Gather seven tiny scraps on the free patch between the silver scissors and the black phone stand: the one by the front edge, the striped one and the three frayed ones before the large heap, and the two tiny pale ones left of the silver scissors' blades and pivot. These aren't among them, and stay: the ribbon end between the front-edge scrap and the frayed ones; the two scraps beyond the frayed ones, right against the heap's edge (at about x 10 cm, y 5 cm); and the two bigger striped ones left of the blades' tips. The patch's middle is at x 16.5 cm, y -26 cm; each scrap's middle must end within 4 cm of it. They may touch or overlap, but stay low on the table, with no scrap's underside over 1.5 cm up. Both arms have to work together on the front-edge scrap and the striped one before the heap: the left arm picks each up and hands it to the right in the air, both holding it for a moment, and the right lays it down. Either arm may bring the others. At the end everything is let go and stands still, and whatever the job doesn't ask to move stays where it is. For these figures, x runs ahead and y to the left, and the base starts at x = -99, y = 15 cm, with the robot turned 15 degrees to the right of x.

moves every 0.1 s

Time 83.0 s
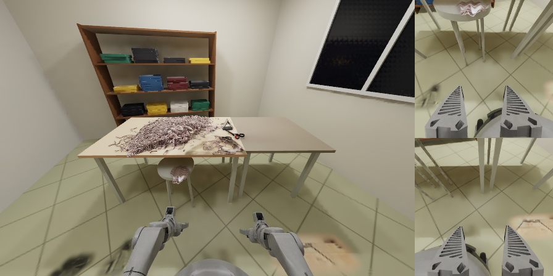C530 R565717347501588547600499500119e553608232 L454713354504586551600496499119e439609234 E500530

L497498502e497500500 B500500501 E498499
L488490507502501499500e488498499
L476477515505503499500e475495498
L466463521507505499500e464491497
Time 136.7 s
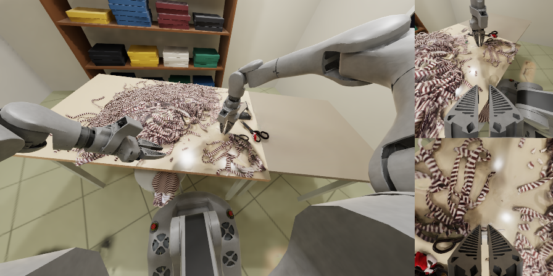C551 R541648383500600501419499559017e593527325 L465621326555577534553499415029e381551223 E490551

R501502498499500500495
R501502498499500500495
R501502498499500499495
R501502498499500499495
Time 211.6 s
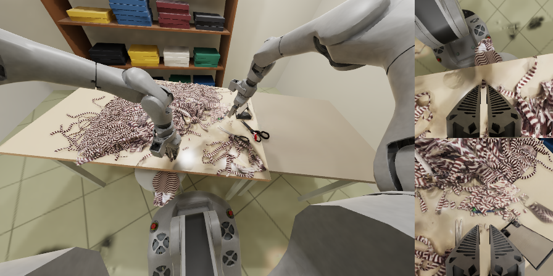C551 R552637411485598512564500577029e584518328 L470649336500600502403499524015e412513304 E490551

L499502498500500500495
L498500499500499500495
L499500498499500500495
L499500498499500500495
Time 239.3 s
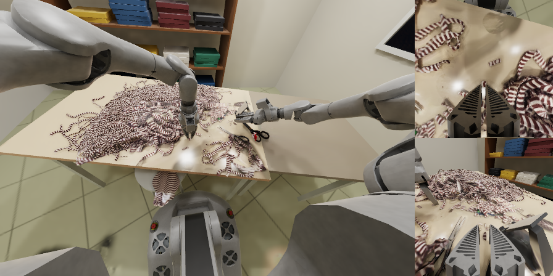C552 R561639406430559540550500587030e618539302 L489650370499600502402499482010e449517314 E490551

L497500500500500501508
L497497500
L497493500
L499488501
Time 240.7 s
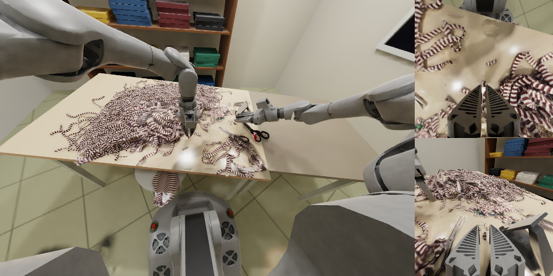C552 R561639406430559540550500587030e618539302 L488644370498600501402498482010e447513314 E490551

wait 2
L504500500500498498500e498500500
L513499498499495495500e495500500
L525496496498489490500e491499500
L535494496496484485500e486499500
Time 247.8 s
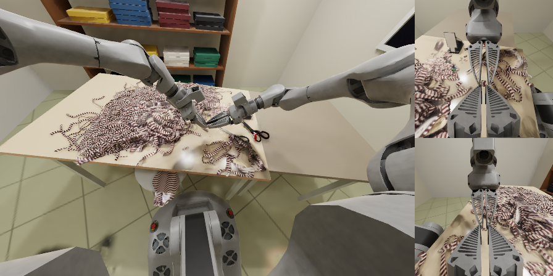C552 R514620369415551487485500599019e610532313 L511623370558581508514499401010e415510305 E490551

R499500501500500500495
R499499501500500500495
R499499501500500500495
R499499500500500500495
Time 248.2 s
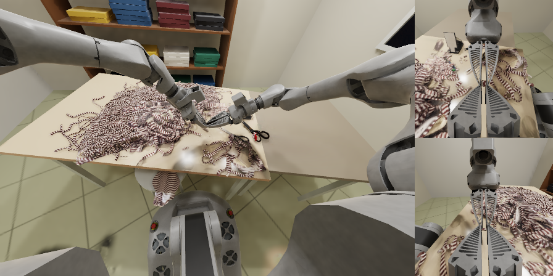C552 R514620369415551487485500599014e610532313 L511623370558581508514499401010e415510305 E490551

R499499500500500500495
R500500500500500500495
R500500500500500500508
hold
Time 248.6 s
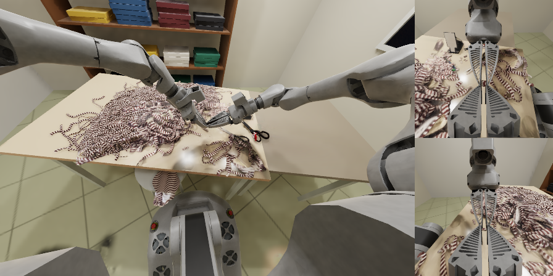C552 R514620369415551487486500599014e610532313 L511623370558581508514499401010e415510305 E490551

hold
hold
R500500500500500500516
R500500500500500500516
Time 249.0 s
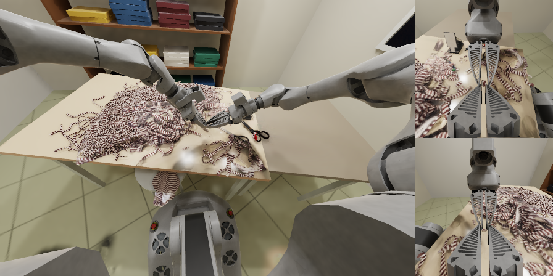C552 R513620369415551487485500599024e610532313 L511623370558581508514499401010e415510305 E490551

R500501501500500500510
hold
hold
hold
hold
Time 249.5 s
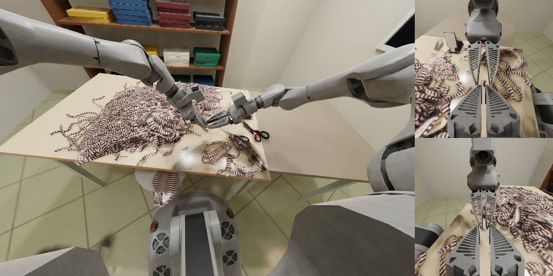C552 R513620369415551487485500599029e610532313 L511623370558581508514499401010e415510305 E490551

R500500500
R501499500
R501499500500500501495
R500499501500500501495
R500500501500500500495
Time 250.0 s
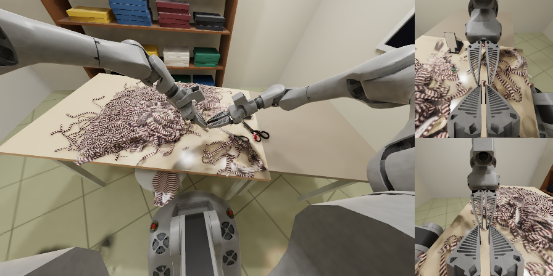C552 R514620369415550487485500599024e610533313 L511623370558581508514499401010e415510305 E490551

R500500501500500500495
R500500500500500500495
R500500500500500500495
R500500500500500500495
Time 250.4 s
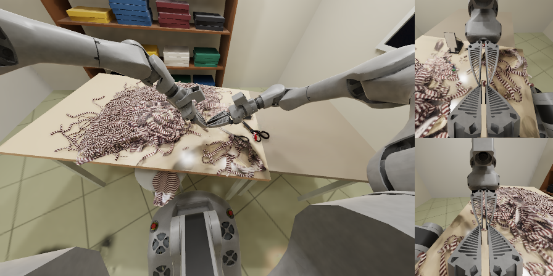C552 R514620369415550487485500599017e610533313 L511623370558581508514499401010e415510305 E490551

R500500500500500500495
R500500500500500500495
R500500500500500500495
R500500501500500500495
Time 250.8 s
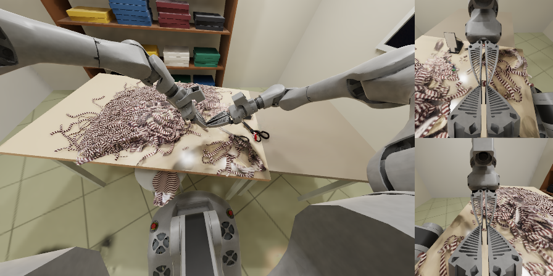C552 R514620369415550487485500599014e610533313 L511623370558581508514499401010e415510305 E490551

R500500501500500500508
hold
hold
hold
hold
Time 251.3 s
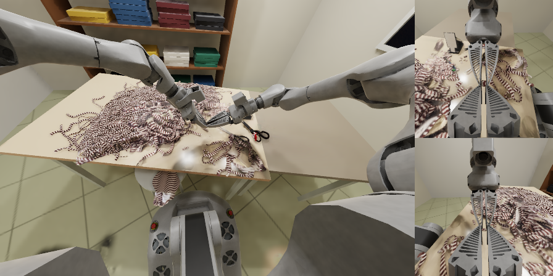C552 R514620369415550487485500599014e610533313 L511623370558581508514499401010e415510305 E490551

R500500500500500500516
R500500500500500500516
R500501500500500500510
hold
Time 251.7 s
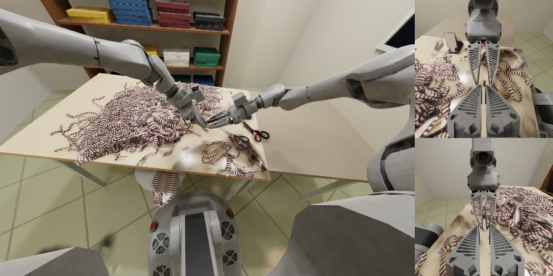C552 R514620369415550487485500599029e610533313 L511623370558581508514499401010e415510305 E490551

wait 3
R501500500
R502500500
R503499500
R503499500
R502499500500500499495
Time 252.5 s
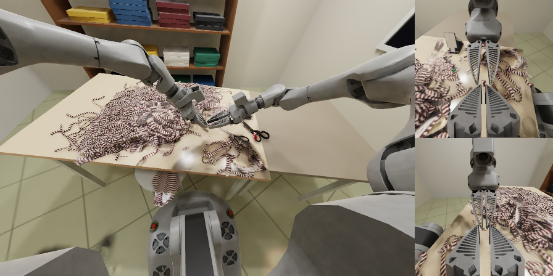C552 R514619370415550487485500599028e610533313 L511623370558581508514499401010e415510305 E490551

R501500500500500499495
R502502499500500499495
R503504498500500499495
R503503498500500499495
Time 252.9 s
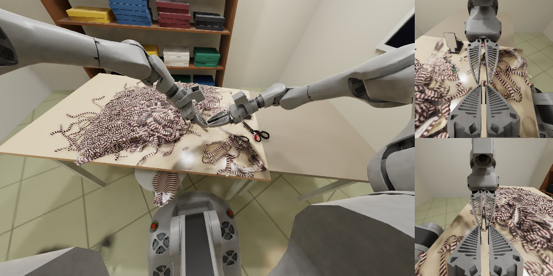C552 R514619370415551488485500599020e610532313 L511623370558581508514499401010e415510305 E490551

R501502499500500500495
R501501500500500500495
R501501500500500500495
R500501500500500500495
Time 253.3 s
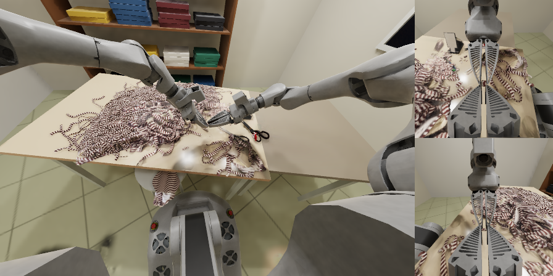C552 R514619370415551488485500599014e610532313 L511623370558581508514499401010e415510305 E490551

R500501500500500500495
R500501500500500500495
R500501500500500500495
R500501500500500500508
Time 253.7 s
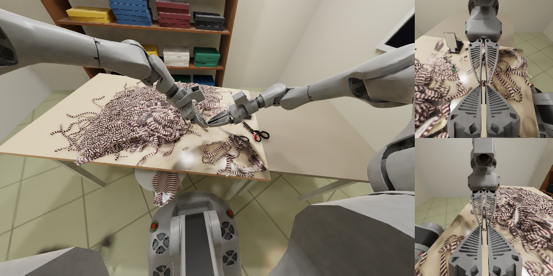C552 R514619370415551488485499599014e610532313 L511623370558581508514500401010e415510305 E490551

hold
hold
hold
L500500500500500500539
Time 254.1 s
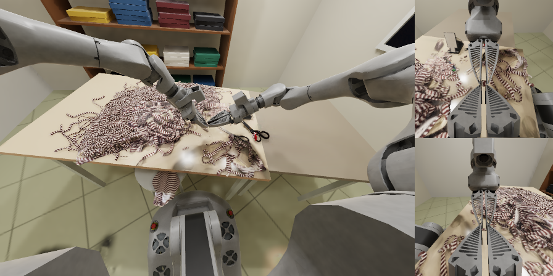C552 R514619370415551488485499599014e610532313 L511623370558581508514499401018e415510305 E490551

L500500500500500500539
L500500500500500500522
hold
hold
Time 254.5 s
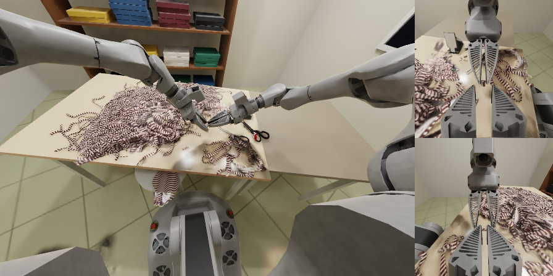C552 R514619370415551488485499599014e610532313 L511623370558581508514499401047e415510305 E490551

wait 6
R500496500
R500491500
R500487501
R500485501
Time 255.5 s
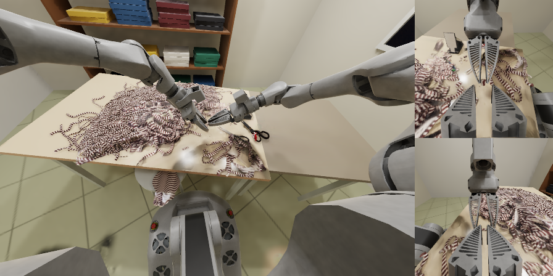C552 R514616370415551488485500599014e611530312 L511623370558581508514499401047e415510305 E490551

R500490500
R500495500
hold
hold
R500499502500501500500e501500499
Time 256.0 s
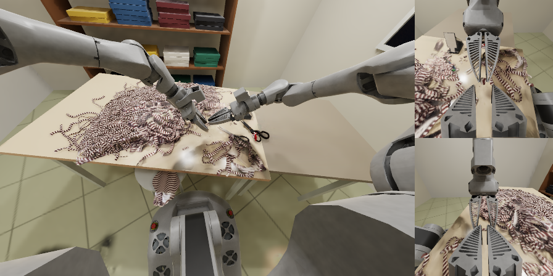C552 R514615369415551488485500599014e611529312 L511623370558581508514499401047e415510305 E490551

R500501508500505501500e503500497
R500503518500510502500e506501495
R503505526499515502500e508502491
R507508532499520502500e511502488
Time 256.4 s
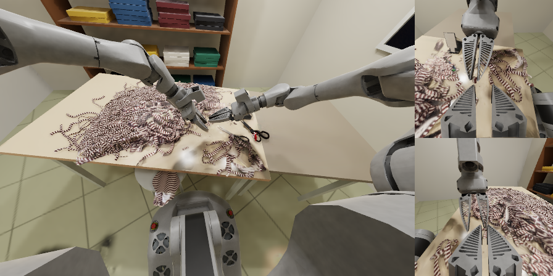C552 R515617377413550502502500600014e614529309 L511623370558581508514499401047e415510305 E490551

R513511535499523502500e513502485
R519512538499525502500e514503484
R526515538499527501500e514503482
R534519535498528500500e514504480
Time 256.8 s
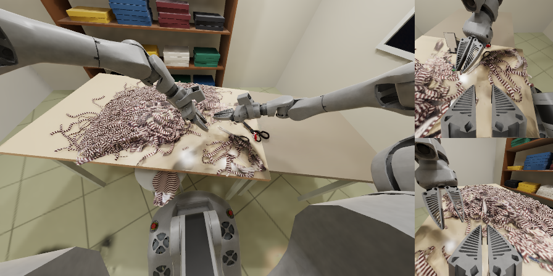C552 R524624392419549532537501593014e619531302 L511623370558581508514499401047e415510305 E490551

R539520531497528499500e514504480
R544522525497527498500e513505479
R546523518497526498500e511505480
R546523511497524498500e510505481
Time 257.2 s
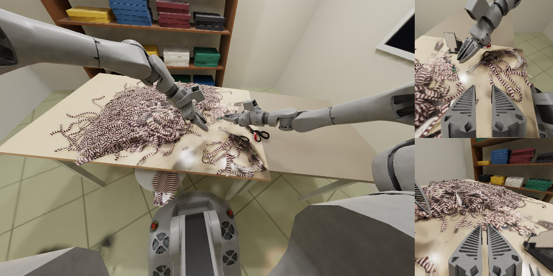C552 R542634402438554558569501572014e624532294 L511623370558581508514499401047e415510305 E490551

R542521505497521497500e509505482
R538518500497518497500e507504484
R532515497497515497500e506503487
R524510498498511498500e504503490
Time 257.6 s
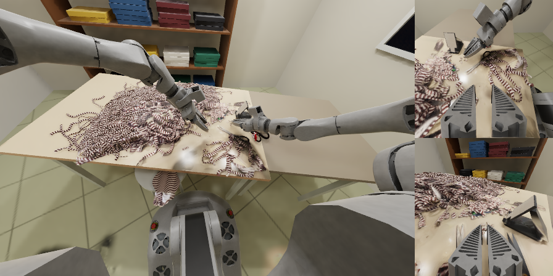C552 R557641402456559568584500555014e627534288 L511623370558581508514499401047e415510305 E490551

R514506499499507499500e502502494
R506503499499504500500e501501498
R502502499
hold
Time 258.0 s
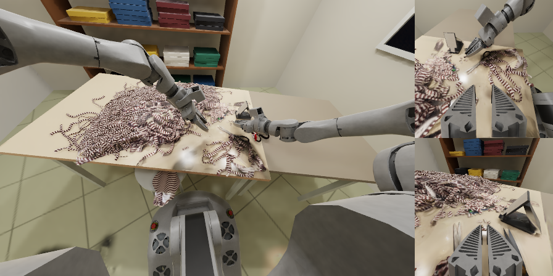C552 R559642401459560569586500551014e627534287 L511623370558581508514499401047e415510305 E490551

hold
hold
hold
hold
